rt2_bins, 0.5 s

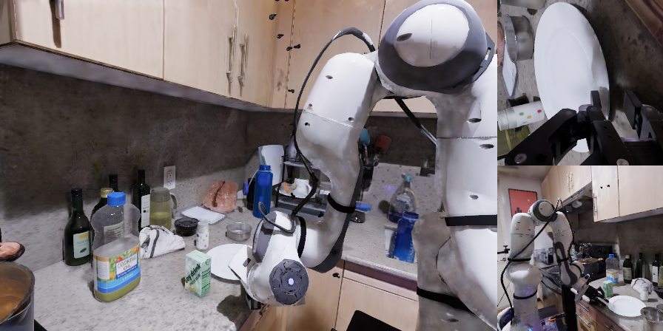R 453 -55 25, 62 -56 -55, -42 36 -83, 30. Camera 96 488 470, 57 -81 -16, -81 -58 7

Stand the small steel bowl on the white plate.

0 151 110 177 148 162 113 171
